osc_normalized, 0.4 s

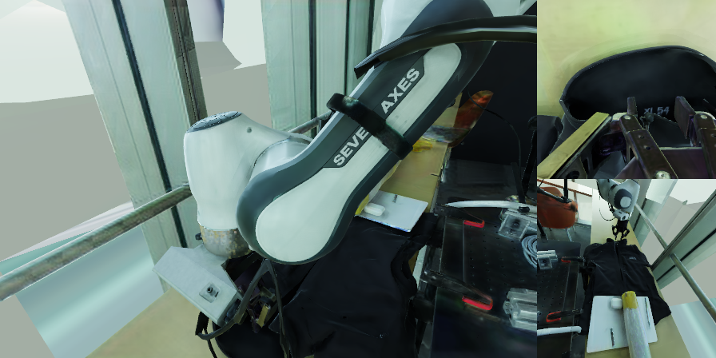R 576 399 67, 0 -1 -100, 100 -2 0, 41. Camera 339 608 474, 57 -71 -42, -80 -60 -8

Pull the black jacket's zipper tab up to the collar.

[-0.001, 0.000, 0.439, -0.001, 0.000, 0.001, 0.12]
